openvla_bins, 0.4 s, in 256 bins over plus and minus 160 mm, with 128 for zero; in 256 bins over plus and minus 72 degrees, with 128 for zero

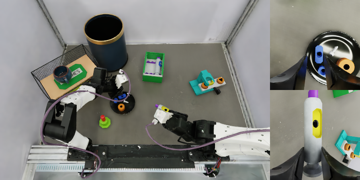R 193 126 883, -30 -34 89, 38 -90 -22, 32. L -82 3 1011, 71 -1 70, 38 84 -38, 35. Camera 965, -3 -48 -87

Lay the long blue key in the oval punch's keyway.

128 128 128 128 128 128 0 128 131 132 127 128 129 101
